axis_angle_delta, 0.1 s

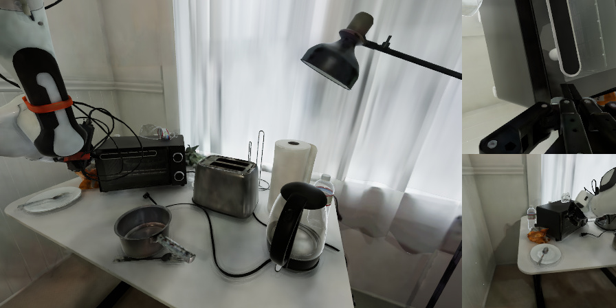R 510 413 184, 84 23 -49, -48 -11 -87, 0. Camera 47 -302 460, 89 31 -34, 34 -94 4

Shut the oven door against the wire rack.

position: 0.7 0.5 -0.9; rotation: -0.86 0.36 -0.37 1.5
